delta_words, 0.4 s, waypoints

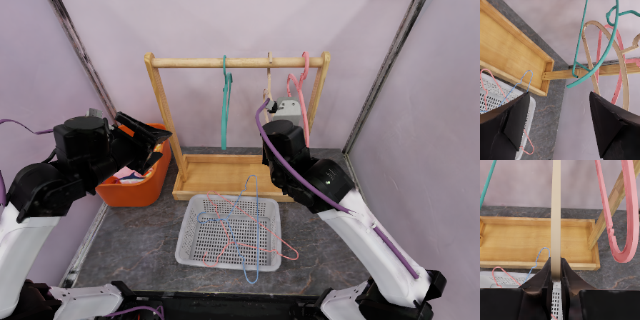R 83 406 434, 2 25 97, 100 -2 -1, 7. L -208 380 413, 23 32 92, 52 -84 16, 68. Camera 849, -1 73 68, 100 2 0

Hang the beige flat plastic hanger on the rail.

R right 8 up 7 away 6 tipaway 6 cw 3 tipleft 2 close 7 L right 1 tipaway 0 open 1
